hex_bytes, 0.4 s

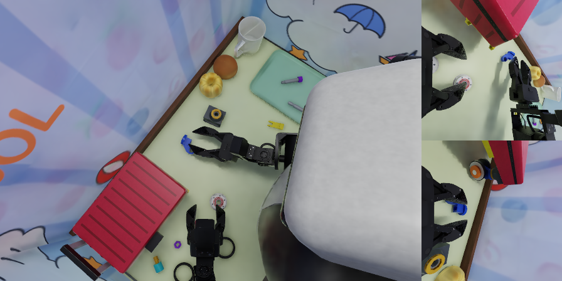R -59 801 173, -88 35 31, 29 -9 95, 40. L -15 804 -49, 1 76 65, 100 0 -1, 59. Camera 871, 0 98 21, 100 0 0

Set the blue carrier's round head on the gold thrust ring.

7BF7528056F883F7FA917800800800800800800592
